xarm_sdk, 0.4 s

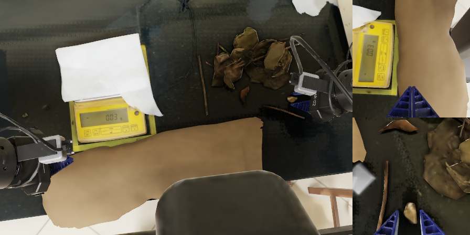R 331 -295 17, 16 51 -85, 95 -31 0, 27. L 235 232 159, 4 -57 -82, -100 -7 0, 3. Camera 135 25 991, 19 -2 -98, -13 -99 0
right.set_servo_cartesian([331.0, -294.7, 16.6, -179.8, -32.1, 71.8])
right.set_gripper_position(222)
left.set_servo_cartesian([234.7, 232.1, 159.0, 179.9, -34.7, -86.2])
left.set_gripper_position(27)

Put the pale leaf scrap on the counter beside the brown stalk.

right.set_servo_cartesian([327.3, -309.3, 73.8, -180.0, -32.0, 72.0])
right.set_gripper_position(224)
left.set_servo_cartesian([234.6, 232.2, 158.9, 179.8, -34.7, -86.1])
left.set_gripper_position(21)
